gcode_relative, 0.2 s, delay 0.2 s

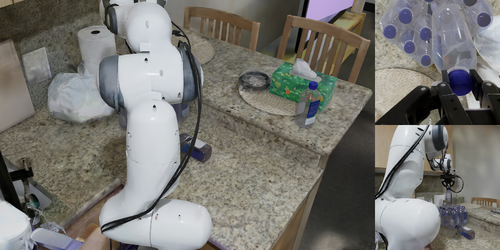R 602 390 368, 31 26 -91, -62 79 1, 31. Camera -437 -295 984, 70 34 -62, 44 -90 0

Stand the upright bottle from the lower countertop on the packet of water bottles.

G91 G1 X-0.2 Y0.0 Z-0.6 A-0.1 B0.1 C0.4 S0.0
